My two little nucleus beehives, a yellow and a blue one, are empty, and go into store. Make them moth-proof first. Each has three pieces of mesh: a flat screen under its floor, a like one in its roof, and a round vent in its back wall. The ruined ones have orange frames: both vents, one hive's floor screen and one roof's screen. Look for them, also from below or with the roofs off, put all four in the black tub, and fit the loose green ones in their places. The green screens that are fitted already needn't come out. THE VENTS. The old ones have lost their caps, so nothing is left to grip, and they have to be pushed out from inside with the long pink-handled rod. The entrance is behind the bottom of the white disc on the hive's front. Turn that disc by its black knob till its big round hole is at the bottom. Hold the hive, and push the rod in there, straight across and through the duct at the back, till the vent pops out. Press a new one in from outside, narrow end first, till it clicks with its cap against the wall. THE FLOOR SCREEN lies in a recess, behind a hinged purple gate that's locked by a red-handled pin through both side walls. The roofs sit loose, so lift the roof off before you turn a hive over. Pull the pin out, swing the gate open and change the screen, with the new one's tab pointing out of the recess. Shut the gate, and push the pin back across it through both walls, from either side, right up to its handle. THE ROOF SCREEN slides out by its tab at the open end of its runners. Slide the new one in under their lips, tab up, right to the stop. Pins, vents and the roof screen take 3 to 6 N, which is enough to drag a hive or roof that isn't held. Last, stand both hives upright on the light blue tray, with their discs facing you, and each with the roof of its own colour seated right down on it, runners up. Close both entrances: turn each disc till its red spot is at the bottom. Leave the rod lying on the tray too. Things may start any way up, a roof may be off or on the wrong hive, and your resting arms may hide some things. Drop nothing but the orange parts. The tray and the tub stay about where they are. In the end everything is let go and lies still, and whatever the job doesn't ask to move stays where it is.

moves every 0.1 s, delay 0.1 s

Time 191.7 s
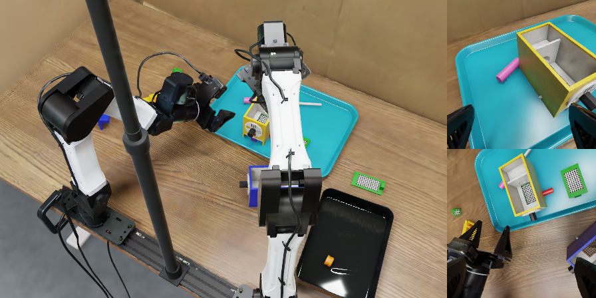C557 R521701415498589546561538430090 L499740444575547547553503415080

L510496515500537499488
L512495519502536497492
L513500521503535496489
L514503523504533495492
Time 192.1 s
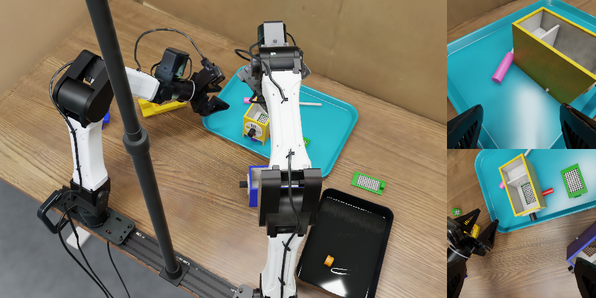C557 R521701415498589546561538430090 L499745454582554516523495403063

L513500516505527494500
L514502517506524494492
L516506519505522494492
L515508522506520494500
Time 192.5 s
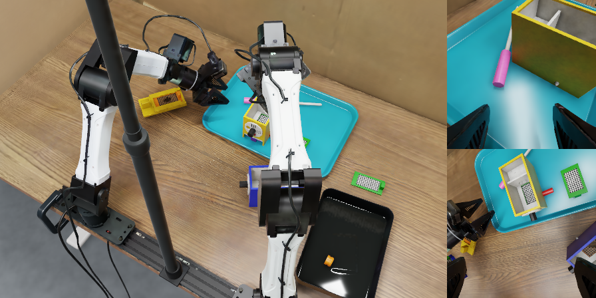C557 R521701415498589546561538430090 L501750461583555498504492400053

L519510515506518494500
L524507508506516494500
L527503504505515494500
L525501500504512495500
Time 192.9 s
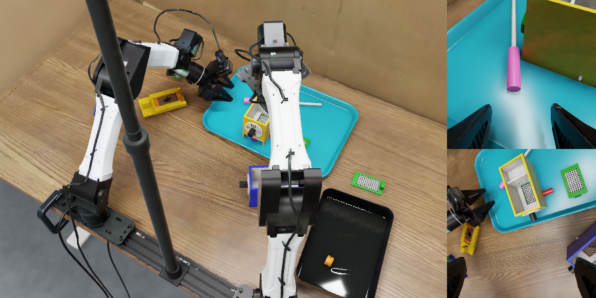C557 R521701415498589546561538430090 L504757468583555488490493401052

L523500499504509495500
L520499499503506496500
L517498500502504497500
L515499500502503497500
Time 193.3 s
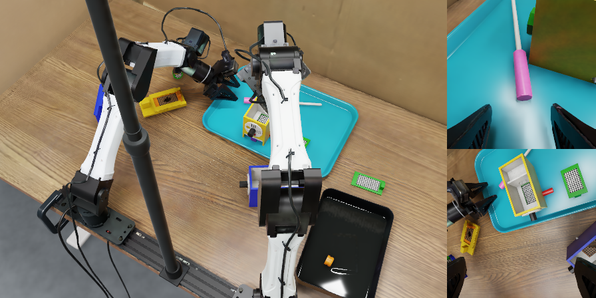C557 R521701415498589546561538430090 L508759471582555486485496401052

L515499500502503498500
L515500501
L514499501501502498500
L513500499
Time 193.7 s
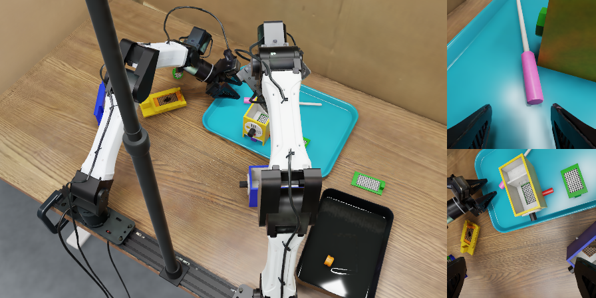C557 R521701415498589546561538430090 L510760474583555487485499401052

L512499497
L512498496499502498500
L511497495499502498500
L511496494500502497500
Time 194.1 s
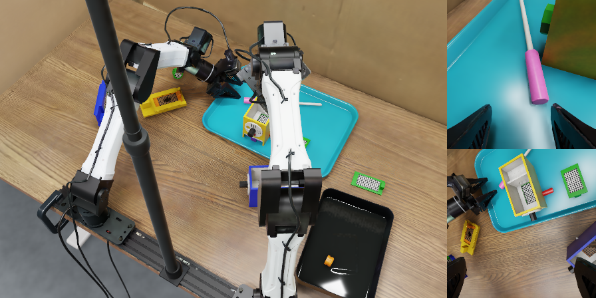C557 R521701415498589546561538430090 L510761474583555488486499401052

L511496494500502497500
L510497492499503498500
L508498491498503499500
L505498494
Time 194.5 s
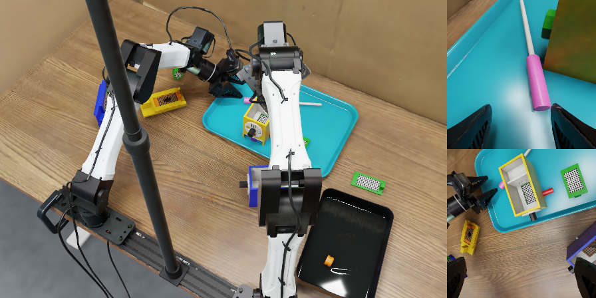C557 R521701415498589546561538430090 L512760474583554488485500401052

L502498499
L501498501
hold
hold
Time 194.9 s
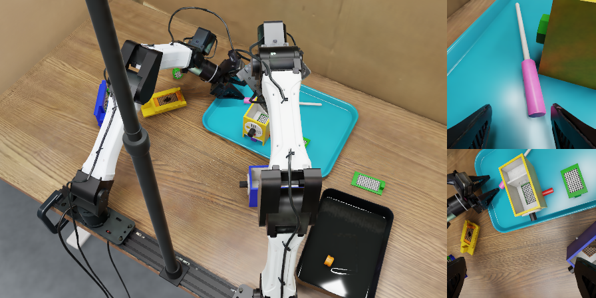C557 R521701415498589546561538430090 L514760473583554486484499401052

hold
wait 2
L498500496499499500500
L498500491499498501500
L502504487498496501500
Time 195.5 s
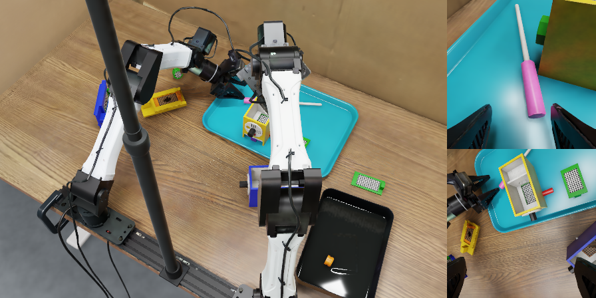C557 R521701415498589546561538430090 L514760473584553486484499401052

L506503485498494501500
L507494489500495501500
L506491491500494502495
L505492494500494502495
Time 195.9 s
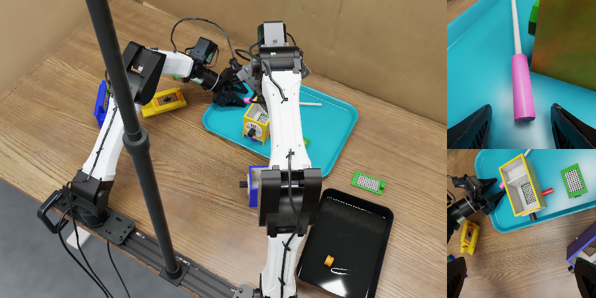C557 R521701415498589546561538430090 L515765469584552487487497401050

L504494495500494502500
L504496495500494502500
L503497495500495502500
L503495496500495502500
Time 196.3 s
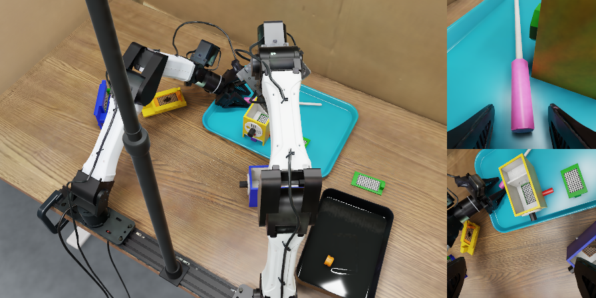C557 R521701415498589546561538430090 L517765469585552491491498400047

L504493498501496502500
L503491500502496502500
L502490501503497501500
L501489501503497501500
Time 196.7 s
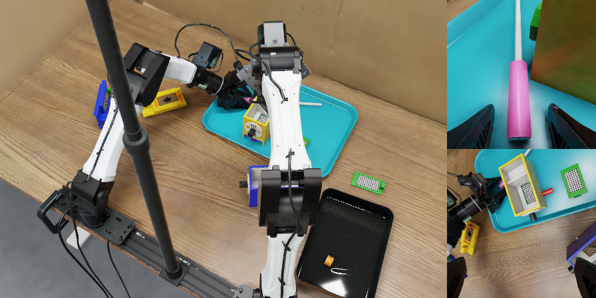C557 R521701415498589546561538430090 L519766468585553492493497400047

L501490500502498501500
L500490499502498501500
L501489499503498500500
L500489499
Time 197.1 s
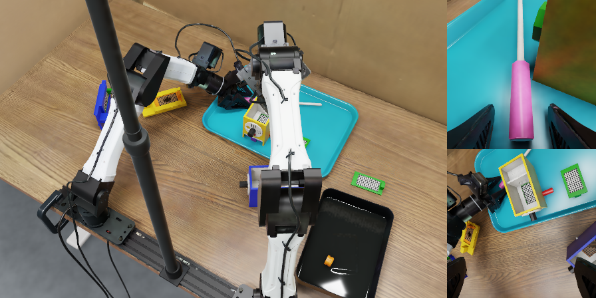C557 R521701415498589546561538430090 L519766468585553493494497400047

L501490500
L501491502
L500494502
hold
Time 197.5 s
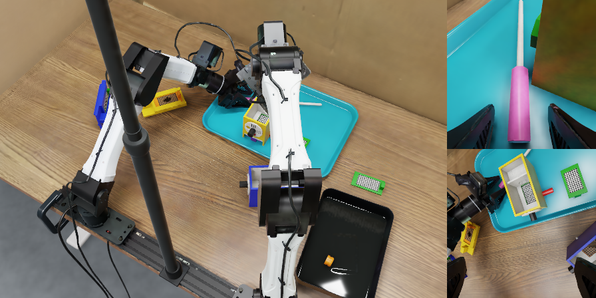C557 R521701415498589546561538430090 L519764468585553496495499400047

hold
hold
L504502504
L509504507501500499500
L509503507
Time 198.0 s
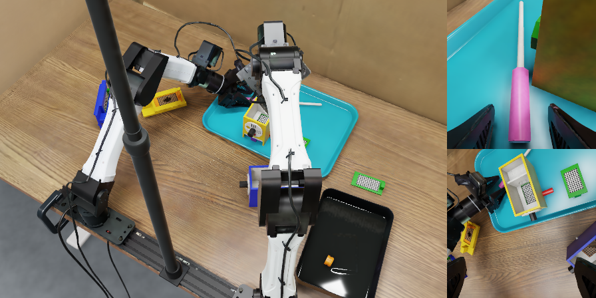C557 R521701415498589546561538430090 L519763468585553496495499400047

L510508505
L508516501498500501500
L507520499497500502500
L507522499497500502500
